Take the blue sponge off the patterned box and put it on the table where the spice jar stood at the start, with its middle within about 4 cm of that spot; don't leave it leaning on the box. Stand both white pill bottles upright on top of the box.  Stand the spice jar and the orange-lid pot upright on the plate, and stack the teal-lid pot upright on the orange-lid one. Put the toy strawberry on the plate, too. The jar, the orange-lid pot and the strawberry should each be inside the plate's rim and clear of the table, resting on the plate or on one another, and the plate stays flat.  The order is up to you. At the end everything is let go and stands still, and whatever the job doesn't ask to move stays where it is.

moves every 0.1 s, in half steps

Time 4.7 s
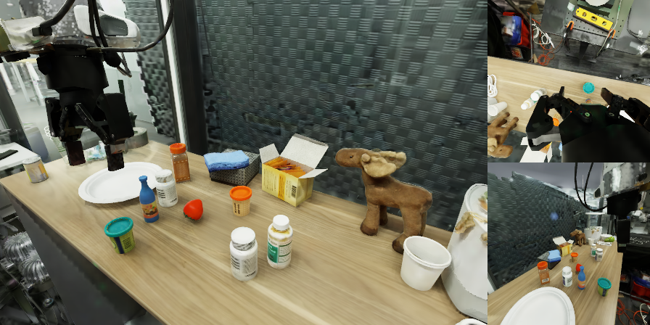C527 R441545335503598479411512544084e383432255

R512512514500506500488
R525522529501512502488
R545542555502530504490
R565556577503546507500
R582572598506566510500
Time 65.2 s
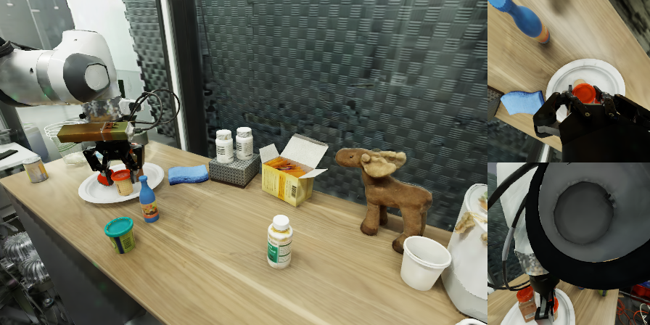C527 R416585396500600499400500491050e405453300

R497498493
R499496492
R499496492
R498496490
R498496490
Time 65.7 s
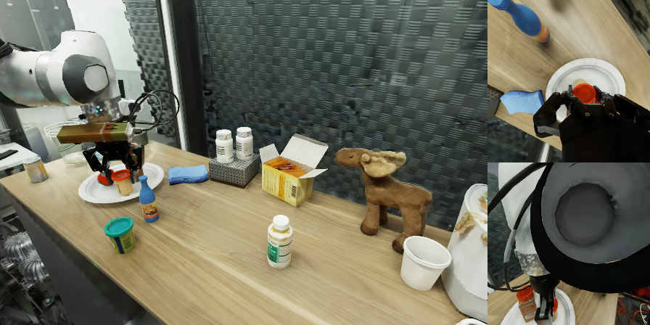C527 R416585396500600500400500491050e405452299

R498496490
R499496492
R500496496
R502496499
R503496501
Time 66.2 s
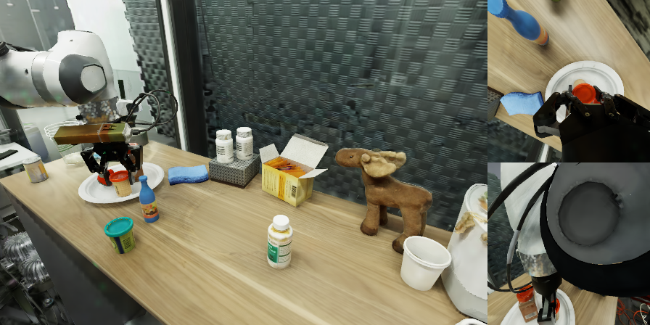C527 R416585395501600500400500491050e404452299

R503496503
hold
hold
hold
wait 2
R501504502501500502519
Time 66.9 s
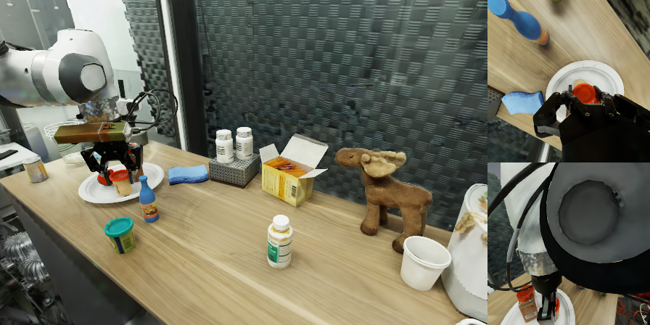C527 R416585395501600500400501491050e404451299

R501506502501500502519
R501504502501500502519
R498502501501500502513
R496482502
R496462500
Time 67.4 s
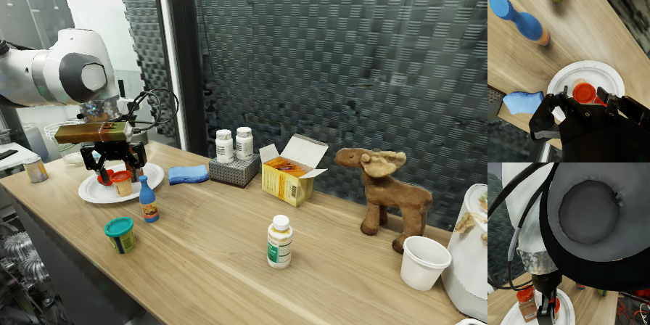C527 R417584395501600500400501491069e404451297

R496434480
R493412457
R494414414
R494424377495498504500
R502444348495496504510
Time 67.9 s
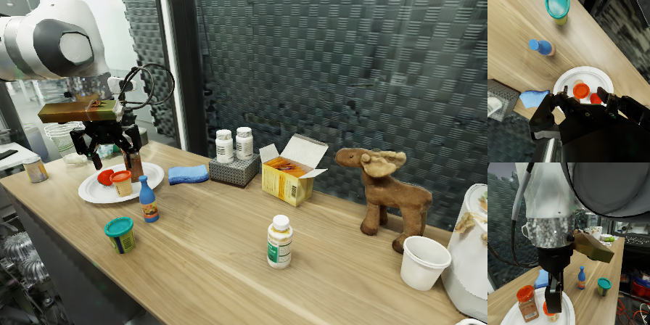C527 R418571387501600501400501493070e399443287

R505458335496496502510
R514470332496496502508
R520476336
R538484346
R555492356503496503500
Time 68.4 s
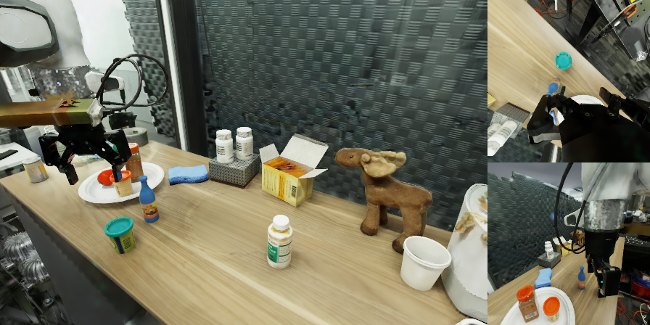C527 R423566359501600497400501493078e390435269

R571512390505496502500
R580530421505496502500
R560546458505496502500
R538556486503494503500
R516546502503494503500
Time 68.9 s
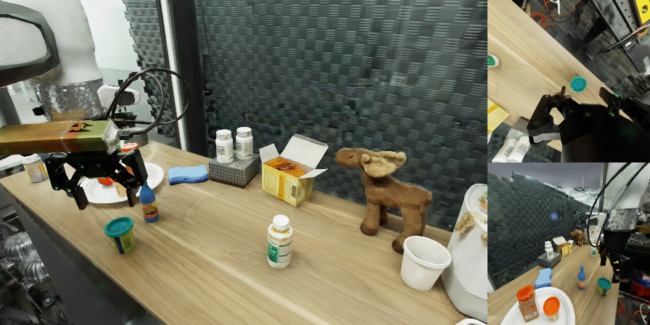C527 R435570346501600499400501494078e388433264

R506536510501494502500
R505522511501494502500
R506514508503494501500
R506510510503494501500
R506510510
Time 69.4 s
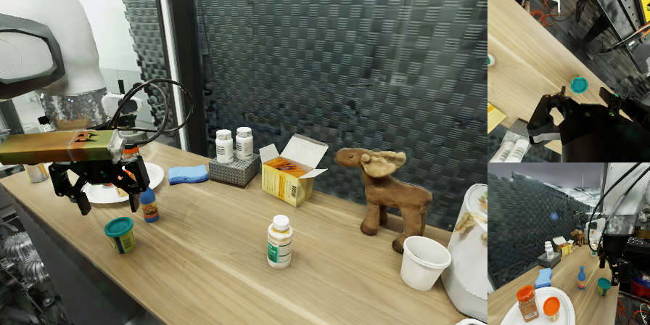C527 R435572346501600499400501493078e390434266

R505510507
R504508505
R502504506
R502500506
R500498504
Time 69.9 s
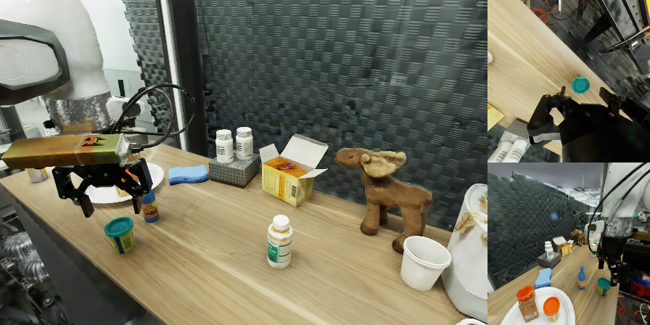C527 R436573347500600500400500491078e392434267

hold
hold
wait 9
R498526501
R498554505
R499576503
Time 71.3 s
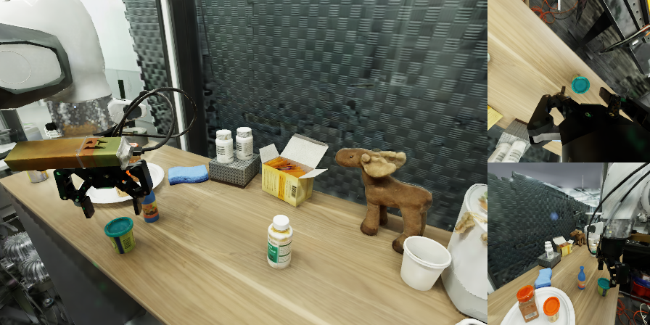C527 R436576347499600500400499491078e393435268

R501592502
R503574501
R506548500
R509524501
R512508502500504496500
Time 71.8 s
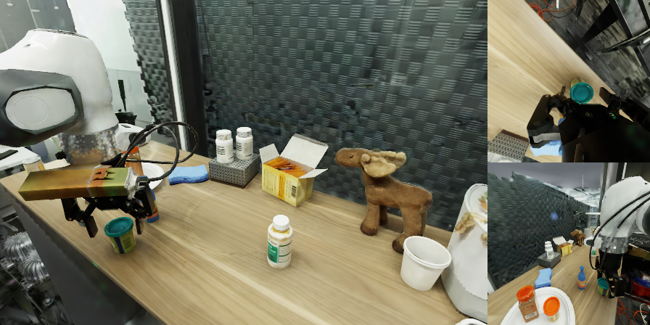C527 R434586347498600500401498490078e400438275

R512502504500504494460
R512502502500504494460
R510502502500502496460
R503502503501502497460
R501504502500500500460
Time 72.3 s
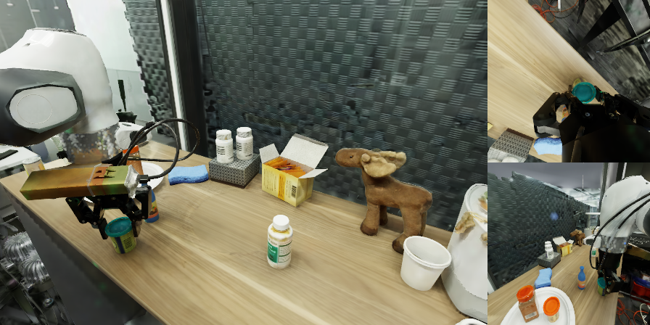C527 R436585348500600500400500491050e400438275

R498504501500500500460
R497504499500500500460
R497504499500500500460
R497504499
R497504499
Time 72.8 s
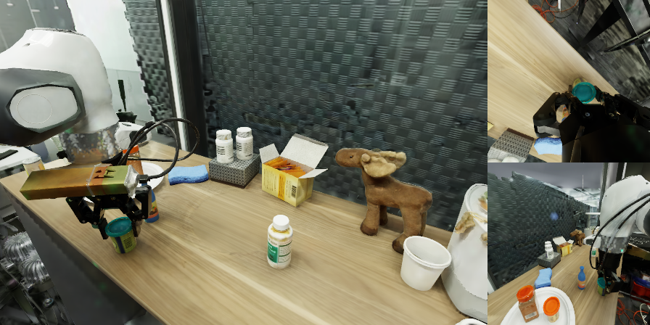C527 R436586348500600500400500492050e400438275

R497504499
R497504499
R497504499
R497504499
R497504499
R497504499
R488482498
R481458497
R451432512
R424406525
R405394559
R401390589
R415400618
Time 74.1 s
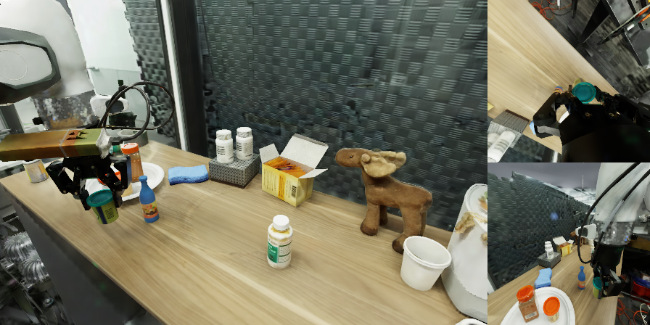C527 R424573358502600501400502491050e392435271

R431414635
R451434644495502504490
R466450648493500505490
R481476642493500505490
R487496635494500507490
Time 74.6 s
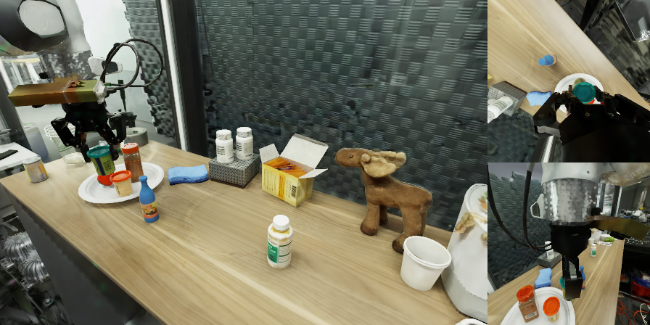C527 R416561381503600502400503491050e393438278

R491520603493500505490
R492538575493500505490
R494538544493500505490
R494532522494500502490
R496518512
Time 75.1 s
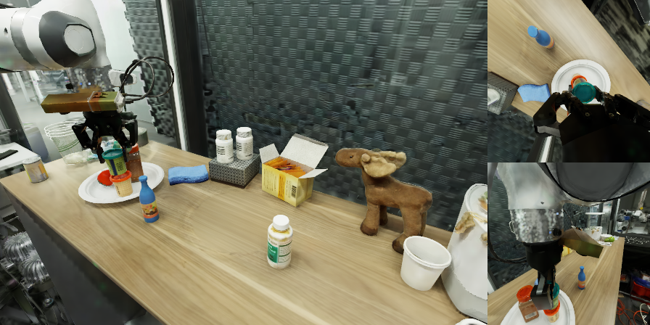C527 R416569395500600500400500492050e401445291

R497508508
R496500506
R496498506
R496496506
R496494506
R496494506
R496494506
R496494506
R496494506
R496494506
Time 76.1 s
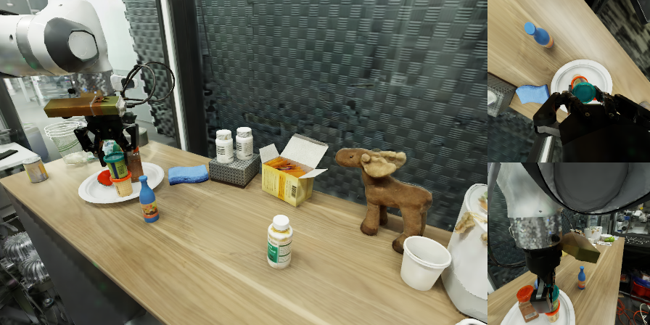C527 R416571395501600500400501492050e402447293

R496494506
R497496503
R500496500
hold
hold
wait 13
